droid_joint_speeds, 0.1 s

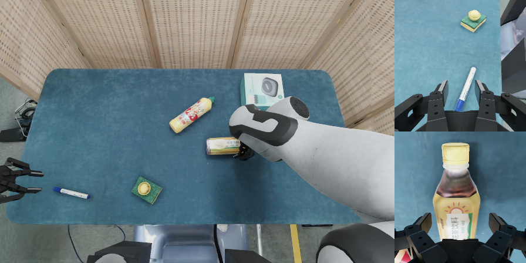R joints -7 18 12 -136 34 148 14, 481 -156 51, -6 36 -93, -99 -12 2, 85. L joints 43 6 13 -136 -27 107 101, 280 496 147, 7 -64 -76, -96 -24 11, 40. Camera 222 -16 853, 36 1 -93, 7 -100 1

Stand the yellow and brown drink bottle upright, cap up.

[0.01, 0.07, 0.01, 0.02, 0.02, 0.06, -0.02, 0.00, 0.00, 0.00, 0.00, 0.00, 0.00, 0.00, 0.00, 0.53]
